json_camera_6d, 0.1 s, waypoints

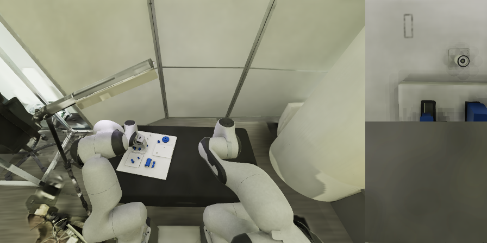R 198 186 910, 0 65 76, 100 -4 3, 78. L -386 209 1246, -10 71 70, 98 20 -6, 9. Camera 1116, 0 -66 -75
{"right": {"position": [0.198, 0.186, 0.910], "rotation": [-0.046, -0.761, 0.647, 0.999, -0.037, 0.027], "gripper": 0.078}, "left": {"position": [-0.386, 0.209, 1.246], "rotation": [0.183, -0.674, 0.716, 0.978, 0.198, -0.063], "gripper": 0.009}}

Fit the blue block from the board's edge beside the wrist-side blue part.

{"right": {"position": [0.198, 0.186, 0.910], "rotation": [-0.046, -0.761, 0.647, 0.999, -0.037, 0.027], "gripper": 0.078}, "left": {"position": [-0.385, 0.210, 1.251], "rotation": [0.182, -0.672, 0.718, 0.977, 0.204, -0.057], "gripper": 0.000}}
